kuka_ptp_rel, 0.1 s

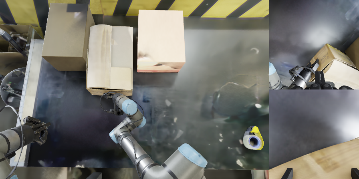R joints -48 -133 -91 -9 93 230, 682 127 50, 39 45 -80, 1 87 50, 87. L joints -56 -72 -91 -97 67 -92, 450 349 453, 34 -21 -92, 79 59 16, 0. Camera 411 -26 1253, 25 0 -97, 2 -100 1

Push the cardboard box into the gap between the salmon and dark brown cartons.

R: PTP_REL {A1 -0.52, A2 -0.56, A3 2.05, A4 -1.35, A5 -0.04, A6 -0.34}
R: GRIP(87.6)
L: GRIP(0.0)
